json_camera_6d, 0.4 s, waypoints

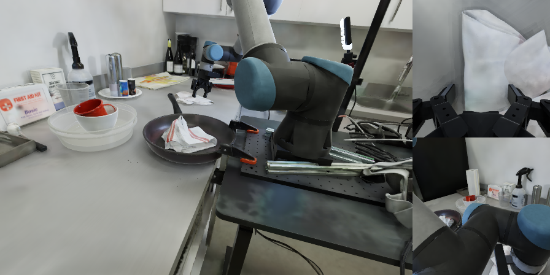R -40 -242 1187, -23 92 32, -72 6 -69, 75. Camera 351, 9 -89 -46
{"arm": {"position": [-0.040, -0.242, 1.187], "rotation": [0.651, 0.393, -0.649, -0.723, 0.061, -0.688], "gripper": 0.075}}

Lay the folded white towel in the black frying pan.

{"arm": {"position": [-0.039, -0.246, 1.187], "rotation": [0.652, 0.396, -0.647, -0.722, 0.064, -0.689], "gripper": 0.075}}
